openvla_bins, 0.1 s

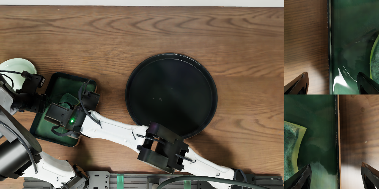R -212 79 889, -13 -6 99, 94 30 14, 56. L -379 22 895, 21 0 98, 96 20 -20, 54. Camera 899, -1 -32 -95

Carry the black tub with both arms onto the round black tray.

128 128 128 128 128 128 149 128 128 128 128 128 128 148
